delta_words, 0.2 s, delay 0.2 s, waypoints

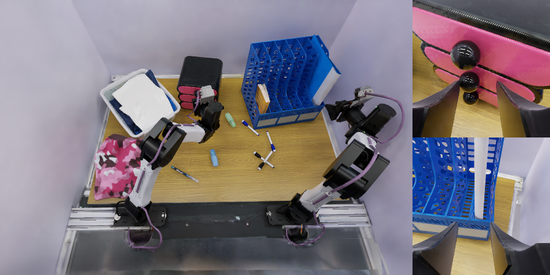R 520 746 577, -28 13 95, 96 -4 29, 42. L -27 847 673, -29 11 95, 95 -3 30, 49. Camera 962, 0 87 49, 100 0 0

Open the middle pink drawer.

R up 1 away 1 tipaway 0 open 1 L right 34 down 17 near 8 tipnear 2 ccw 2 close 1
